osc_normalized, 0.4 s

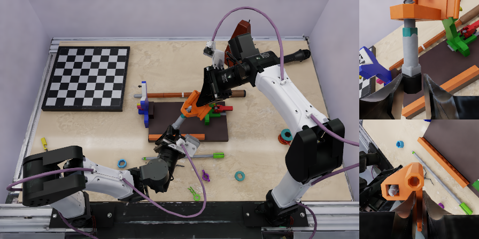R 298 -70 215, 9 76 -64, 45 -60 -66, 7. L 229 12 157, 95 -31 0, -27 -84 -47, 25. Camera -165 -13 957, 48 1 -88, 0 -100 -1

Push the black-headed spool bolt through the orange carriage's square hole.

[-0.001, 0.003, -0.002, 0.000, 0.000, 0.000, 1.00, 0.000, 0.000, 0.000, 0.000, 0.000, 0.000, 0.70]
